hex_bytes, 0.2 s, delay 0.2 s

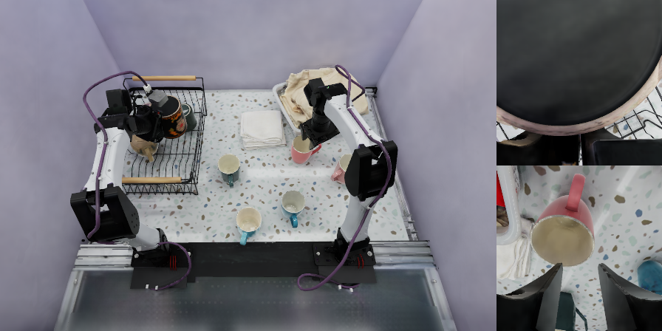R 206 813 545, 15 98 13, 42 5 -91, 42. L -316 758 555, 29 72 63, 89 3 -45, 14. Camera 957, -1 87 49, 100 1 0

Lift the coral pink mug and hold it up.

8048077FC8008008008457FF8067FC8018007EFFFF
